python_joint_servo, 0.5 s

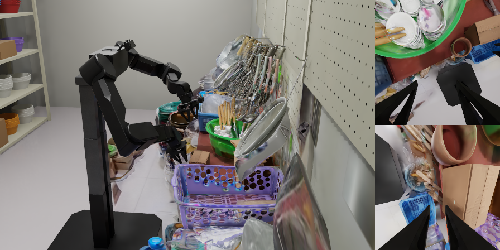R joints -38 37 77 -100 -19 12 61, 372 -108 58, 40 14 -91, 91 -10 39, 30. L joints 56 -44 -83 120 63 50 -66, 388 158 192, 32 -13 -94, -41 -91 -1, 79. Camera 579 -1761 853, -11 93 -34, 99 11 0
right.servo_j([-0.656, 0.639, 1.351, -1.752, -0.323, 0.218, 1.058])
right.gripper.move(0.030)
left.servo_j([0.972, -0.766, -1.446, 2.092, 1.095, 0.881, -1.158])
left.gripper.move(0.079)

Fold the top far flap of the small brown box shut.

right.servo_j([-0.634, 0.605, 1.369, -1.652, -0.260, 0.207, 0.989])
right.gripper.move(0.029)
left.gripper.move(0.078)
